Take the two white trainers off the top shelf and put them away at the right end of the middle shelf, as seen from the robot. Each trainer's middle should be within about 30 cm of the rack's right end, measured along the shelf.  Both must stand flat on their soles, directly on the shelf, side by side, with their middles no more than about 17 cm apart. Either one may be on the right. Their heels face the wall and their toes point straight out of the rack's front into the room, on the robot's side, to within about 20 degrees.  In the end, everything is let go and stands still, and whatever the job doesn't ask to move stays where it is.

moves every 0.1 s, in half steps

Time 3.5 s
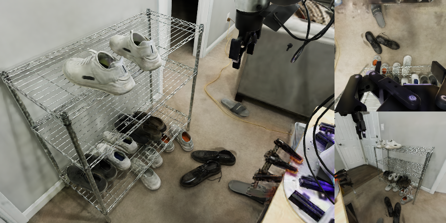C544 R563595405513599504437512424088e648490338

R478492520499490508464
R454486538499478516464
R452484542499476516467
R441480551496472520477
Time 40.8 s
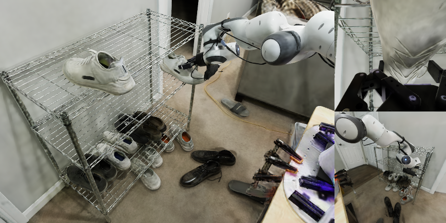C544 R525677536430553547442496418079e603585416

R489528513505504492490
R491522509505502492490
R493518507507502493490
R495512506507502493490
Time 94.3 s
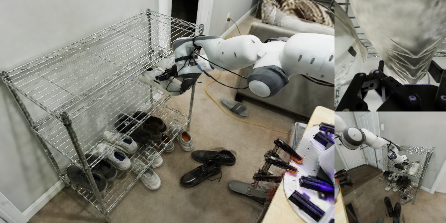C544 R493681514432554550441500419082e587595400

R502500502500500498509
hold
R500504496
R500506496
R500506496
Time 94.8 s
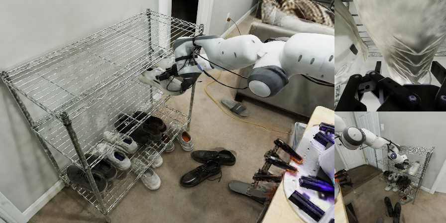C544 R493680514432554550441501419088e587595400

R500506496
R498506496
R498506496
R498506496
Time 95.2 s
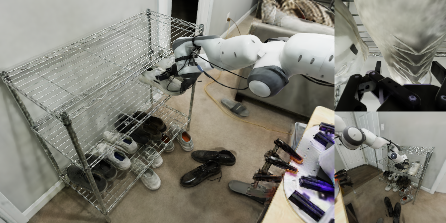C544 R493680514433555550441501419088e587594400

R520488480
R541472466
R565456452e480290520
R576436441e486266517
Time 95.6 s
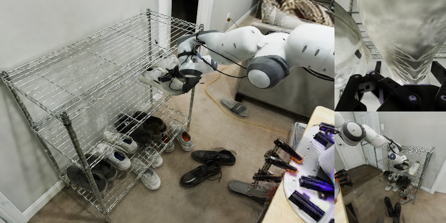C544 R497679513433554551440501420088e585585401

R572436438
R600470419494498495500
R620510398491498493500
R611506400494496497500
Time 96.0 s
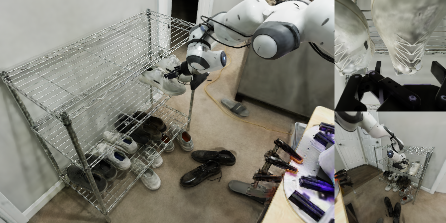C544 R507674507434556551439501420088e584563402

R600480413
R595456424502496504500
R590444434503498506500
R592442436505498507500e515384465
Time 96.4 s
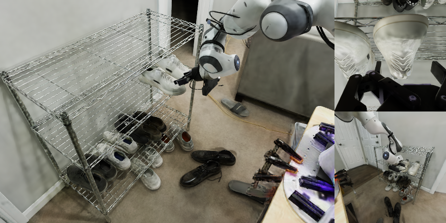C544 R520675497434558548441499420088e586550401

R592442436507500507500e512392459
R590446436508500505500
R586448433508500503500
R584448435508500505500
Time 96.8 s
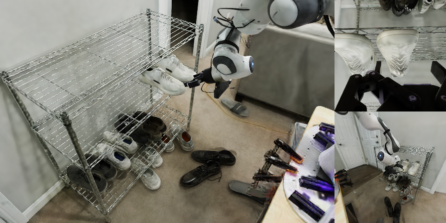C544 R532673488434558547441498419088e587540397

R580446441510500505500e510422457
R562450457510500505500e504440458
R551452464512500505500
R537456467510500505500
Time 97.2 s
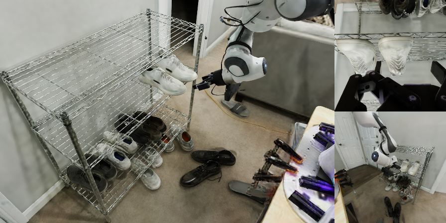C544 R541671482434558547441498419088e588534394

R535458473510502505500
R532458481510502505500e501466470
R529458489512502505500e497470470
R523458490512502505500
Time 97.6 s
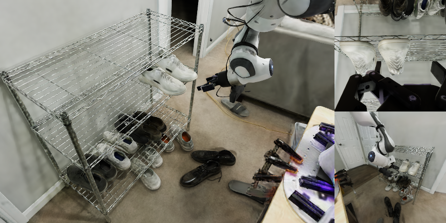C544 R546670477434559547442498419088e588531391

R517462491509502507500
R517462493509502507500
R516462495509502507500e498480478
R518462498509502507500e496482476
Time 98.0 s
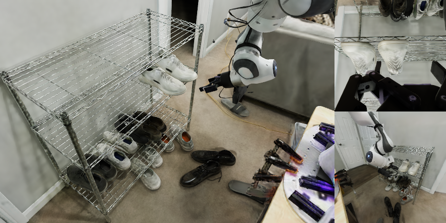C544 R549669475433558546442499419088e587530389

R510464501509502507500
R504466502507504507500
R499468506507504507500
R499468508507504509500
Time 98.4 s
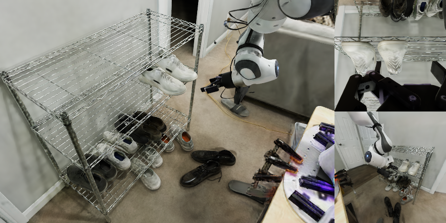C544 R549669474433558546443499418088e586529387

R499468510507504509500
R501468510507504509500
R501472508506504505500
R500480504506502503500
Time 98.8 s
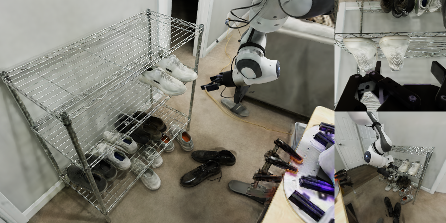C544 R550666475433555549441499419088e586528387

R498486500
R498494498
hold
R502504502
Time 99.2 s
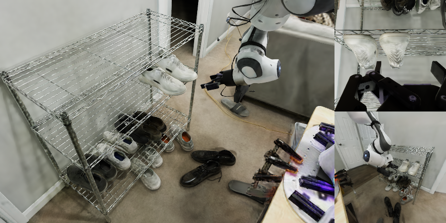C544 R549664475432554550441499420088e586527386

R502504502
R500504504
R500504504
R500504504
R500504504
R500504504
R500504504
R500504504
R500504504
R500504504
R500504504
R500504504
R500504502
